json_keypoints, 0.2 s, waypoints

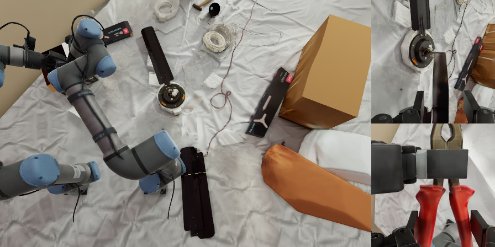R 459 74 527, -17 62 -77, 20 -74 -64, 56. L 519 88 522, 19 -74 -64, 17 -62 76, 43. Camera -15 -449 1318, 30 0 -95, -1 -100 0
{"right": {"points": [479.1, -0.5, 618.9, 451.8, 101.6, 550.7, 466.8, 45.5, 502.5]}, "left": {"points": [495.4, 176.3, 599.7, 523.8, 68.1, 546.4, 513.4, 107.0, 498.5]}}

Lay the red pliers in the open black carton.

{"right": {"points": [479.1, 0.3, 619.6, 455.5, 87.1, 538.2, 462.4, 61.1, 516.0]}, "left": {"points": [494.9, 175.9, 598.5, 519.7, 80.0, 529.9, 516.1, 93.8, 512.9]}}
